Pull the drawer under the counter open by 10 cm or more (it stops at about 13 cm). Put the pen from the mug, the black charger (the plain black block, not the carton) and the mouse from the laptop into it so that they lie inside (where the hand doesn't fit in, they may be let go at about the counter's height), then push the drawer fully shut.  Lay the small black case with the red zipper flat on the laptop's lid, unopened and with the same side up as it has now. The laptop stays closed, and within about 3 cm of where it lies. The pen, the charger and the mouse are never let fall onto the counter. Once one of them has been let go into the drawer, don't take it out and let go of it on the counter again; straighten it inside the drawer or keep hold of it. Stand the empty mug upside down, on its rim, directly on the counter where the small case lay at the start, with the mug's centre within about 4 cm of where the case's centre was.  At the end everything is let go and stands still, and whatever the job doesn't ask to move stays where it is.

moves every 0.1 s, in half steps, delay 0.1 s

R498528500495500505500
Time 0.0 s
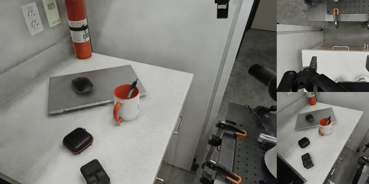C538 R557536375524596515460523411082e648479315

R498556502488500508500
R494610501478500516500
R492650500469500522500
R494676499464498527476
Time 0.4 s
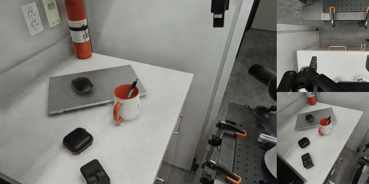C538 R556544376520597509459517410082e648479316

R495686497461498529476
R493688494461498531460
R489686492461498531463
R487684491459498530460
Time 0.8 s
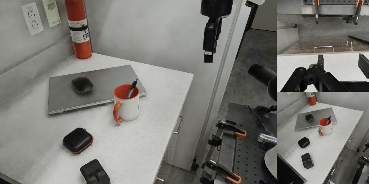C538 R555572377507599490458493409057e648479320

R487684493459498528460
R484682497462500527466
R485682503462500525475
R486658507469500520484
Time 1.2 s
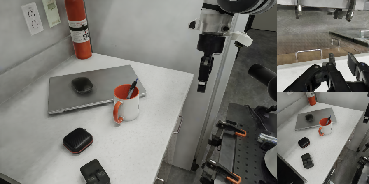C538 R554599375491594468462467414021e639475331

R489634514476498516493
R492588517488498508500
R490546520
R486516520
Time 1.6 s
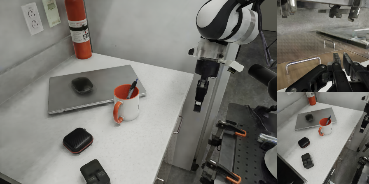C538 R554618374484588456464453419009e620473343

R485498515
R485494511
R488494510
R493496507
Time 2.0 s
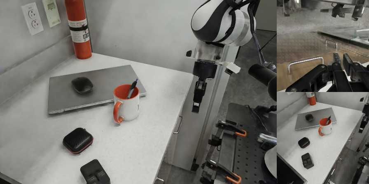C538 R553619375484588456465453419009e616474344

R495498505
hold
hold
hold
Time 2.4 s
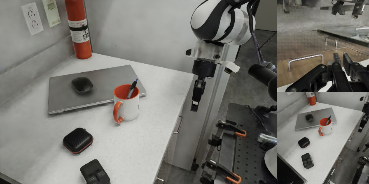C538 R552619376483588456465453419009e616474345

hold
R496516501506506511500
R489532504510514522500
R485560505519522539500
R487582503525530550500
R484596509529528549500
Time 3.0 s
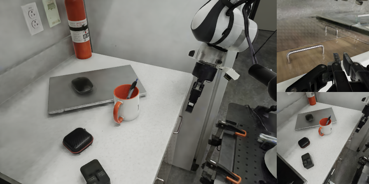C538 R548622378466586462466452420009e613474345

R480606516534528546500e346538526
R474606525534524535500e336546526
R471604531533518527500e334556525
R468590528525512517500e354556523
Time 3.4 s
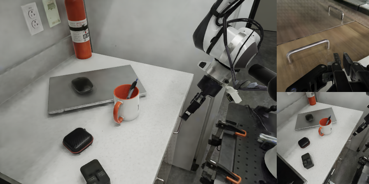C538 R545632378445580477465453419009e601477347

R469574524516504509500
R474558517508498500500
R475544511503496496500
R480538506502494492500
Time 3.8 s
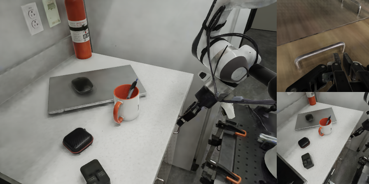C538 R542642381441580487463459416009e585482349

R484538501500492490500
R488536498500494488500
R493534496498494487500
R501526494498498487500
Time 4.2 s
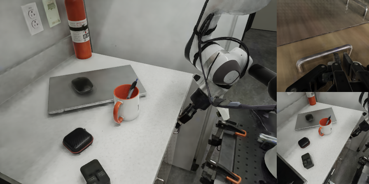C538 R540646382444582486465462414009e579486349

R508520491498500491500
R524514482498498487500
R542512474498498481500
R564512464498494471500
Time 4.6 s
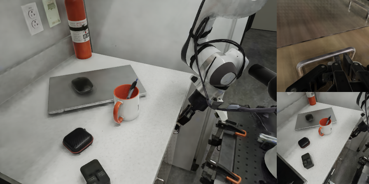C538 R540648382447584486465464414009e577487349

R583512454497492463500
R597508444498490459500
R607506438498490459500
R609502435497492465500
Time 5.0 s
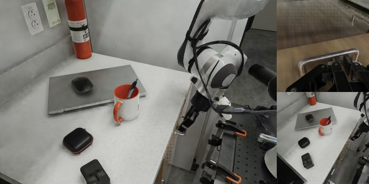C538 R547650380460591486463470412009e577486346

R607500434496494469500
R605496436495494474500
R601494435495494476500
R588492440496496481500
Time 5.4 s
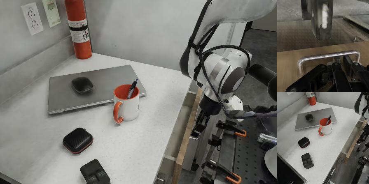C538 R559651374474596486463476410009e579484344

R574490446497498485500
R544490462496498489500
R521492476495500493500
R508492483
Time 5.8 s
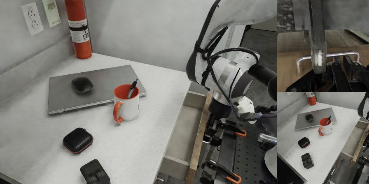C538 R568651370481597485462479410009e581483343

R505492485
R505492487
R505492487
R505492487
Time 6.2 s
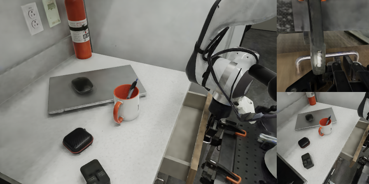C538 R568651370481597485462478410009e581483343

R505492487
R505492487
R506492489
R507494493
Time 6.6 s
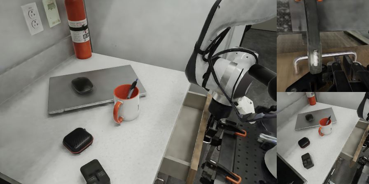C538 R567650369482597484462478410009e582483343

R507496495
R507500497
R506502499
R506502499
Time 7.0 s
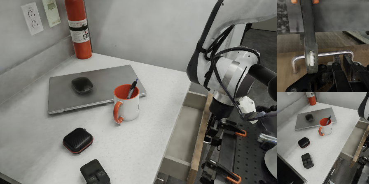C538 R568649368482597484462478410009e584482343

R504502501
R504502501
R502502502
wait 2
R502490502498500502500
R502478500495500503500
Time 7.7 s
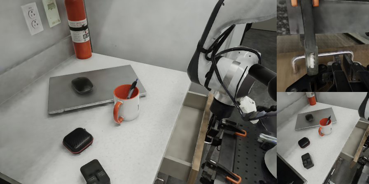C538 R568649368482597483462478410009e585481343

R500454498488500508500
R498432498485502511500
R498412498480502508500
R493398494474502507500
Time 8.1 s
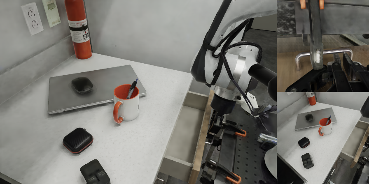C538 R570645369485596478464474410009e593479344

R493388496469498500500e713466484
R493380496463496492500e685478473
R492370509464494485500e653488460
R494364521470494478500e617494455
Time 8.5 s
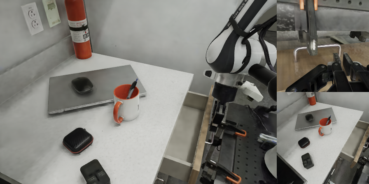C538 R571635368487593466467464413009e614474344

R472360535489498473500
R450364537505500475500
R422378504511504474500
R403390476511508476500
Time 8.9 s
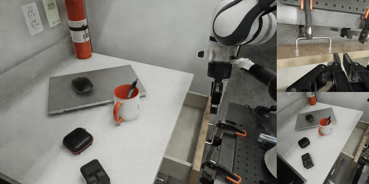C538 R567616373498593463464465413009e629473337

R388408438505514475500
R375424413501518476500
R367448393497522475513
R359468381495522476513
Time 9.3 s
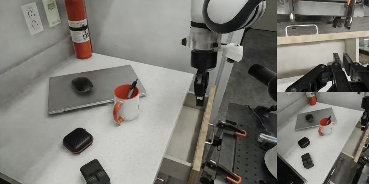C538 R551604366505595470455475414010e630473333

R356496377493522474528
R354518374493524474519
R350536373493524472536
R346546375493524472529
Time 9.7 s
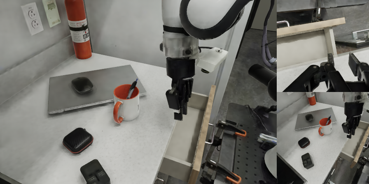C538 R532602349510595471444481419033e619473333

R339548379495524474539
R332546382495524474530
R326528393495524474528
R322510400495524474519
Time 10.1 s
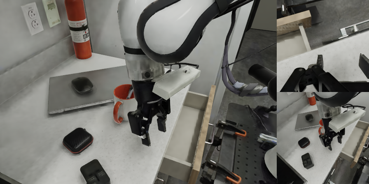C538 R511606332515595471433488426067e599476335

R322484413493524472511
R322466423493524472500
R345462440493520474500
R369468451495514474500
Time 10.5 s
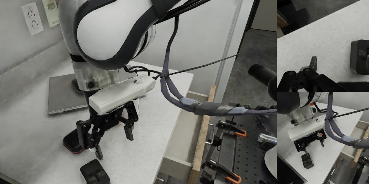C538 R486603322518593469424494436082e581483335

R417486465496508479500
R454502474495502483500
R482510480497500485500
R496510481497498487500
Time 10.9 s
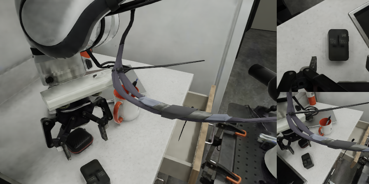C538 R473599319520592467420496440082e571489335

R500508482498498487500
R502506482498498489500
R501506484498498491500
R500504490499498494500
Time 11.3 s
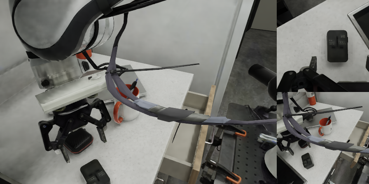C538 R473600318523591467420499440082e569491335

R499502494
hold
hold
hold
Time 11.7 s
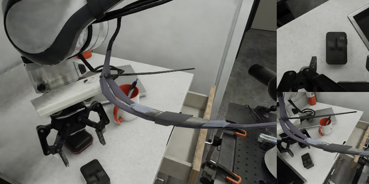C538 R473600317526591467420501440082e567492334

hold
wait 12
R507518493
R509536487
R510562480
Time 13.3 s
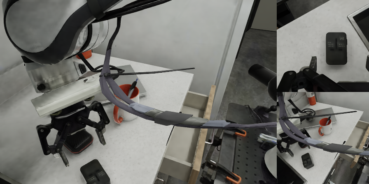C538 R473601316526590466420501440082e567492334

R508580473
R504584472
R501582474
R496566481
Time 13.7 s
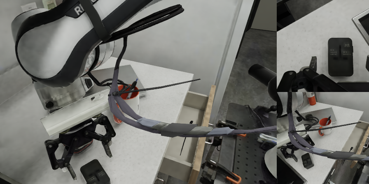C538 R477609313527590466420502440082e566493333

R493552486
R491532494
R492518500499500506500
R491512502499500506500
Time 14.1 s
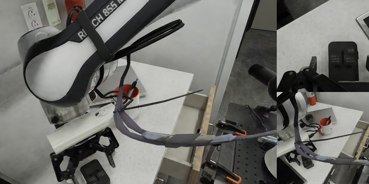C538 R478615310528590467420503440082e565494332

R489510502499500506500
R489510502499498506460
R489510504499498506460
R489510504499498506460
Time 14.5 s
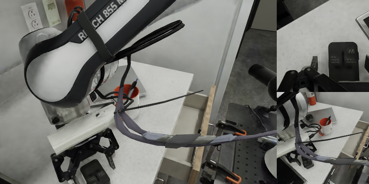C538 R478615310528590466419503441075e565494332

R489510504499498506460
R491508502499498504460
R493506503499500504460
R496506501500500502460
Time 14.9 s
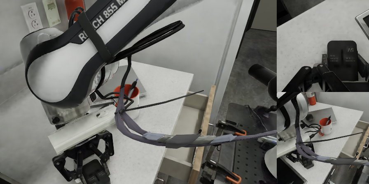C538 R478616311526590466420501440049e565494332

R496506501500500502460
R498506502500500500460
R498506500
R498506500
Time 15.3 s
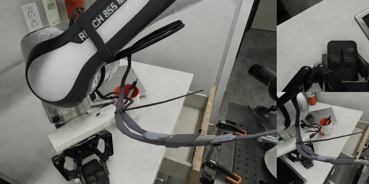C538 R477616311526590466420500440049e565494333

R500506500
R500506500
R500506500
R500506500
R500506500
R500506500
R500506500
R500506500
R500506500
R500506500
R504488503
R509470506500504500490
R539446520500518500490
R570422537500530500490
R613414558500548498490
R646416573502560498490
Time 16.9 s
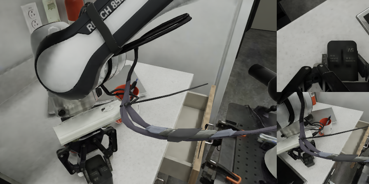C538 R480613314522590463415499447049e570490334

R669438583502568498490
R678460587502572500490
R680480588500572500490
R679492585500572500490
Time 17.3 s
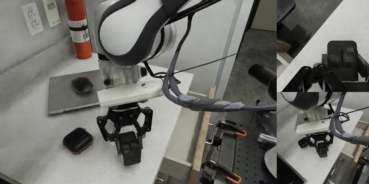C538 R500608329510591459403500476049e590479336

R673494584498572500490
R667492581498574502490
R651490572498570502490
R638490563497566504490
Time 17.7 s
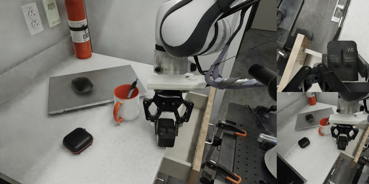C538 R526612345496591459401501512049e610474336

R600504541497550504490
R565520521497536505490
R528540504497522504490
R505556497495510503490
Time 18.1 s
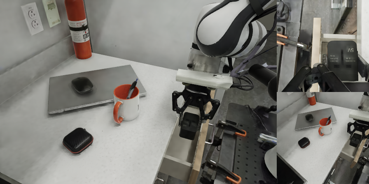C538 R543617354486591462407500536049e623473335

R491554494
R484552497
R482532500
R475512503
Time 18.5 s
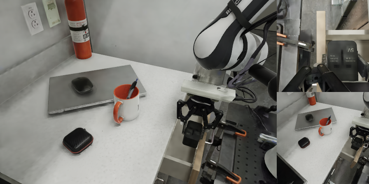C538 R546626353484591462408500539049e616473338

R469496504
R469488502
R469486500
R474488497
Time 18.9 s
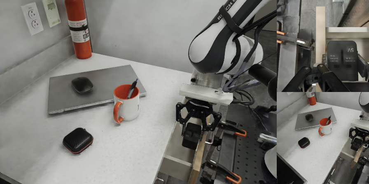C538 R545628354485591463408500539049e611473339

R483492494
R493496493
R499498494
R503500495
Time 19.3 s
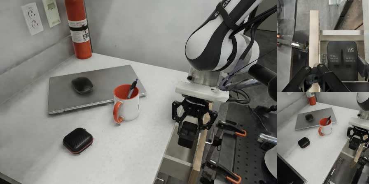C538 R542627354483591462408500539049e611473339

R503500496
hold
hold
hold
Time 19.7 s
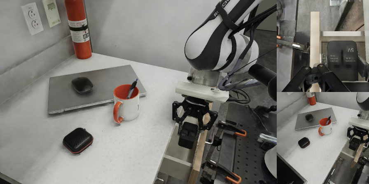C538 R542627353484590461408500539049e611473339

R500498500502500500514
R500498500502500500511
R500498500500500500511
hold
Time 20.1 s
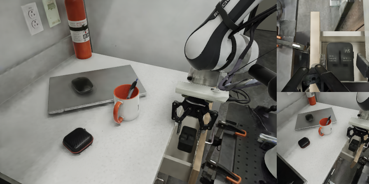C538 R542627353484590461408500539057e611473339

hold
hold
hold
hold
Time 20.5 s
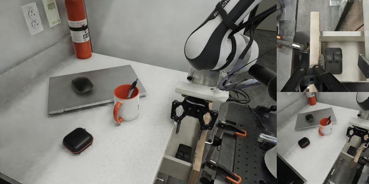C538 R542627353484590461408500539060e611473339

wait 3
R500474500
R498448500502500500500
R472410498508494502500
R450382494514488503500
R414372491524480505500
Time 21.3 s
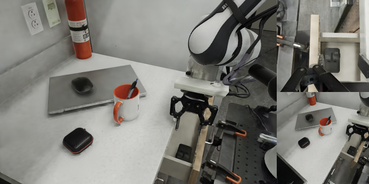C538 R540620354486591462406500535060e617473337

R388374489532474504500
R372390496536470503500
R365406503539466500500
R359428522537466499500
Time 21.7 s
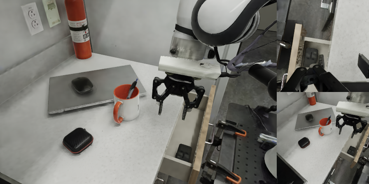C538 R524600352486596475403491521060e626473332

R352446537537464497500
R345468558536466495510
R340486573536466495510
R334498584536466495513
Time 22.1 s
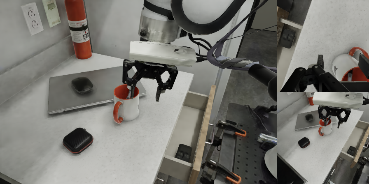C538 R504588357486599494401486500066e618473332

R330506592536464495506
R331514596536464495511
R333522599535462497506
R341538606535460497505
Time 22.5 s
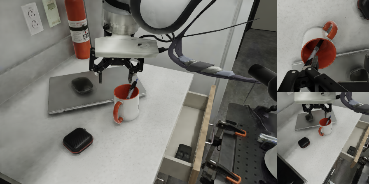C538 R483585371486598511403488480080e600476337

R349552612535458499500
R357570620535458501500
R365584623535458501500
R384582607531464500500
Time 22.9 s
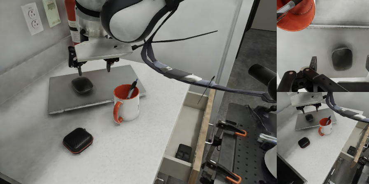C538 R465589389483595526408494461082e583482343

R399574585524468501500
R425554548516476501500
R445536519510484502500
R461522500506488501500
